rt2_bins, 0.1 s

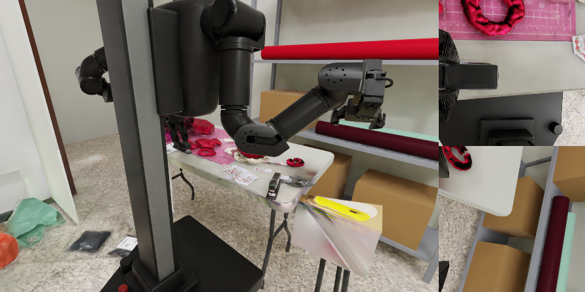R 374 -456 247, 76 28 -59, 35 -94 0, 92. L 107 216 66, 1 -40 -92, -100 -5 1, 28. Camera -487 -668 468, 65 67 -36, 72 -70 0

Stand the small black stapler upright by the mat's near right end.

0 128 128 128 128 128 128 0 132 109 127 129 129 129 221
